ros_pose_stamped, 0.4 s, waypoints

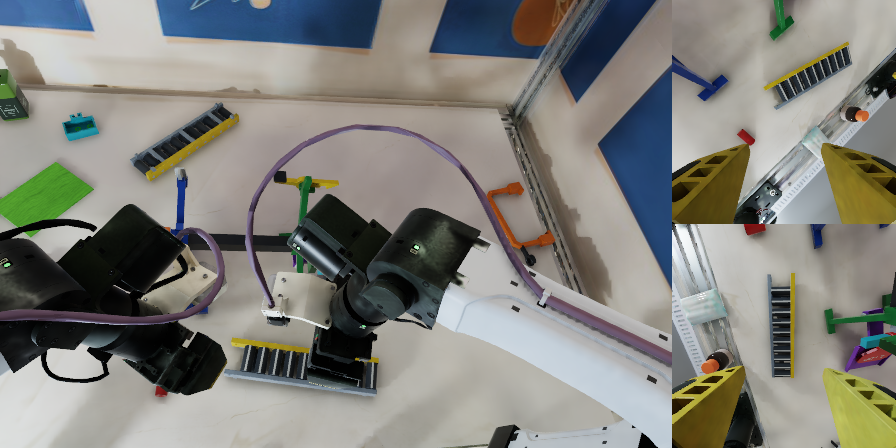R 175 -71 149, 3 22 -97, 98 -21 -1, 77. L 161 97 143, 1 -39 -92, -59 -75 31, 70. Camera -1 -2 699, 53 -14 -84, -8 -99 12
right_pose: {position: {x: 0.1748, y: -0.0711, z: 0.1491}, orientation: {x: -0.774, y: -0.623, z: -0.084, w: 0.077}}
right_gripper: {position: 0.0773}
left_pose: {position: {x: 0.1613, y: 0.0974, z: 0.1427}, orientation: {x: 0.933, y: -0.301, z: 0.068, w: 0.188}}
left_gripper: {position: 0.0696}

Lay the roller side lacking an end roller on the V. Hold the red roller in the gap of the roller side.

right_pose: {position: {x: 0.1748, y: -0.0590, z: 0.0995}, orientation: {x: -0.763, y: -0.631, z: -0.113, w: 0.085}}
right_gripper: {position: 0.0782}
left_pose: {position: {x: 0.1625, y: 0.1280, z: 0.1447}, orientation: {x: 0.974, y: -0.173, z: 0.042, w: 0.139}}
left_gripper: {position: 0.0703}
